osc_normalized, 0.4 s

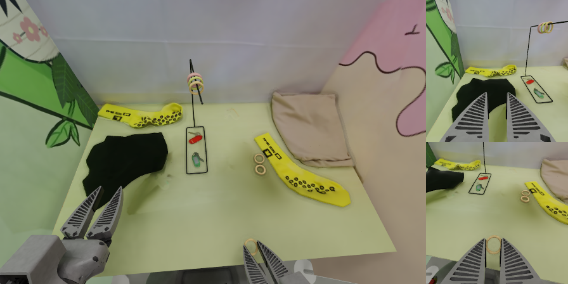R 287 -99 85, 67 13 -73, 20 -98 0, 29. L 419 244 151, 91 -5 -41, -5 -100 0, 37. Base. Head 0 54. Camera 289 33 586, 53 -8 -85, -6 -100 6

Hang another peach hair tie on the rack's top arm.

[0.392, 0.235, 0.451, 0.106, -0.455, 0.056, 0.69, 0.000, 0.000, 0.000, 0.000, 0.000, 0.000, 0.37, 0.000, 0.000, 0.000, 0.000, 0.000]
